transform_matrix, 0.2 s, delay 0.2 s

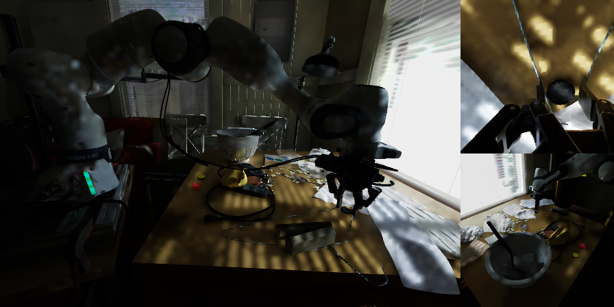R 705 -364 15, 10 2 -99, -21 98 0, 42. Camera 182 -676 324, 38 88 -28, 92 -40 2
matrix: -0.973 -0.205 0.101 0.705 -0.204 0.979 0.025 -0.364 -0.104 0.003 -0.995 0.015; gripper: 0.042

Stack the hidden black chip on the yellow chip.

matrix: -0.974 -0.206 0.094 0.705 -0.204 0.979 0.028 -0.364 -0.098 0.008 -0.995 0.015; gripper: 0.002
